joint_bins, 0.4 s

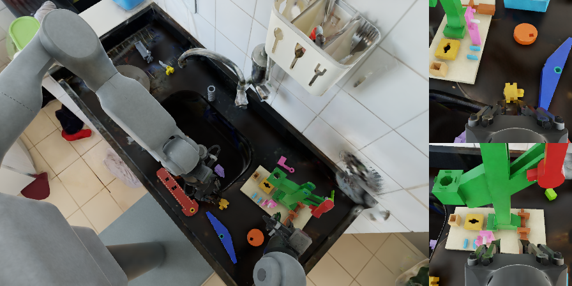R joints 44 18 -101 117 116 -22 34, 485 -261 256, 50 15 -85, 19 -98 -5, 33. L joints -30 -68 98 -101 -87 26 -5, 384 -83 185, 10 -49 -87, -97 -24 3, 19. Camera 293 -157 1080, 23 25 -94, 73 -68 0

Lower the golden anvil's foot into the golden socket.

139 123 133 134 125 110 107 97 114 127 132 121 119 127 129 0
